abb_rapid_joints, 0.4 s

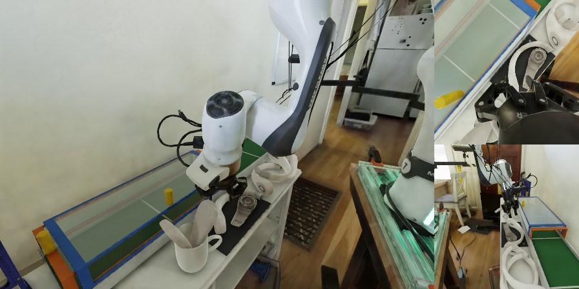R joints 15 30 -1 -131 -56 154 -45, 491 96 104, 14 -32 -94, -92 -39 0, 53. Camera 318 571 514, 33 -85 -42, -93 -36 0
MoveAbsJ [15.0,30.3,-0.7,-131.1,-56.0,154.4,-44.9], vmax, fine, tool0;
g_MoveTo 53.1;

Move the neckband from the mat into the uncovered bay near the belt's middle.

MoveAbsJ [15.1,32.9,-0.6,-128.8,-56.6,154.5,-45.3], vmax, fine, tool0;
g_MoveTo 53.6;
